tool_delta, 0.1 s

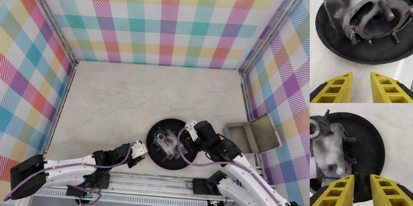R 180 832 269, -25 85 47, 82 -7 57, 21. L -52 936 232, 65 66 37, 45 6 -89, 23. Camera 1000, 1 88 48, 100 -1 0

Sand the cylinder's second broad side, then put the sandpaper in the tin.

R516536492494513504495 L526492492487501513501
